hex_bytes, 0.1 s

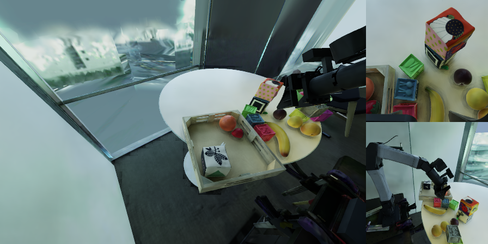R 398 270 338, -9 76 65, 99 1 12, 74. Camera 423, 0 72 69, 100 0 0

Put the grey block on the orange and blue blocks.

8288B87F67FF7E5800000
